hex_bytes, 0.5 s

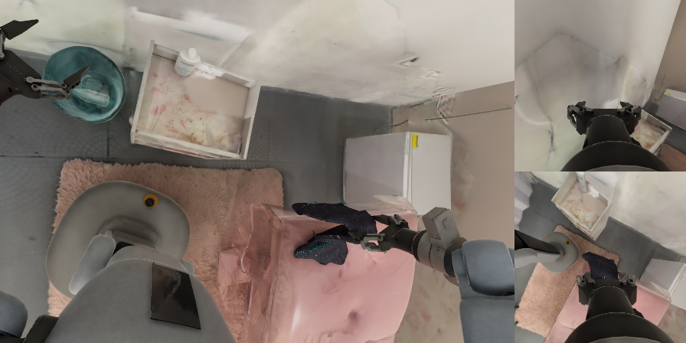R 547 546 -168, 4 100 2, 90 -4 43, 80. L -111 622 217, 64 30 70, 74 -2 -67, 103. Camera 1025, 41 91 -4, 91 -41 0

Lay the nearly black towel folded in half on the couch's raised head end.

769C603A0580AFFA5D9DC800800800800800800000
